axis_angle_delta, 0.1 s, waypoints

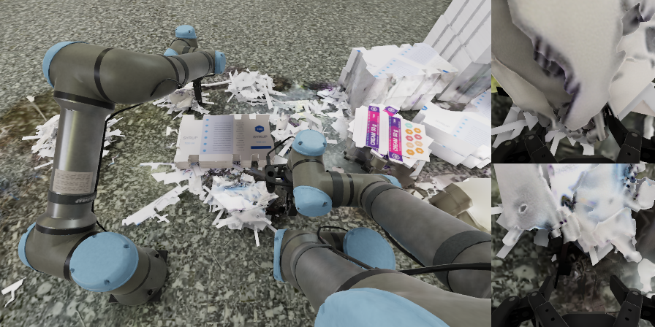R 223 -161 24, 0 6 -100, 100 0 0, 88. L 790 189 4, -1 0 -100, 99 14 -1, 88. Camera -117 -14 744, 57 -1 -82, -2 -100 0

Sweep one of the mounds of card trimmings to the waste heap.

right position: -0.2 0.6 -1.6; rotation: -0.98 -0.09 -0.16 3.4
left position: -0.2 2.2 0.3; rotation: 0.99 -0.15 0.04 1.6
